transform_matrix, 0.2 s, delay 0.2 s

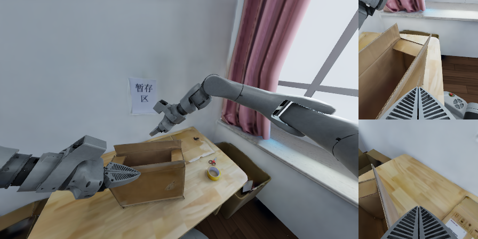R 498 179 412, 20 68 -71, 96 -29 0, 0. L 266 181 406, 39 -59 -71, -83 -55 0, 0. Base. Camera 49 27 762, 87 0 -49, 0 -100 0
right matrix: 0.202 0.958 0.205 0.498 0.679 -0.287 0.676 0.179 0.706 0.003 -0.708 0.412; gripper: 0.000
left matrix: 0.393 -0.833 0.389 0.266 -0.588 -0.553 -0.591 0.181 0.708 0.003 -0.707 0.406; gripper: 0.000
base: 0.000 0.000 0.000

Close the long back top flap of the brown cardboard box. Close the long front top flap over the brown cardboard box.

right matrix: 0.200 0.957 0.211 0.468 0.679 -0.291 0.674 0.185 0.707 0.008 -0.708 0.391
left matrix: 0.383 -0.835 0.395 0.298 -0.591 -0.550 -0.589 0.176 0.710 -0.008 -0.705 0.387
